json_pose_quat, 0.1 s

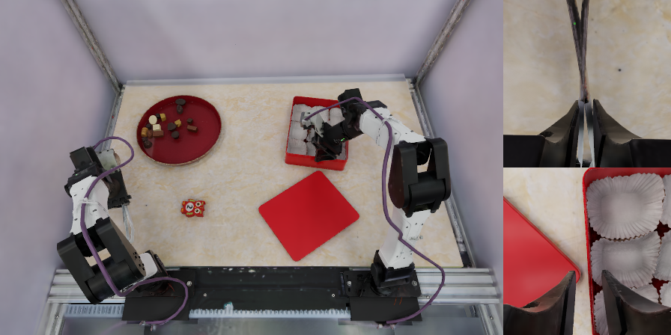R 377 -159 81, 6 64 -76, 98 -20 -9, 26. L 222 428 80, 37 12 -92, 32 -95 1, 12. Camera -158 16 959, 49 3 -87, 1 -100 -3
{"right": {"position": [0.377, -0.159, 0.081], "rotation": [0.250, -0.737, -0.581, -0.237], "gripper": 0.026}, "left": {"position": [0.222, 0.428, 0.080], "rotation": [0.027, -0.967, -0.161, -0.195], "gripper": 0.012}}

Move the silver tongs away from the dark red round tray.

{"right": {"position": [0.380, -0.157, 0.071], "rotation": [0.263, -0.736, -0.576, -0.239]}, "left": {"position": [0.225, 0.424, 0.042], "rotation": [0.011, -0.971, -0.146, -0.190], "gripper": 0.000}}
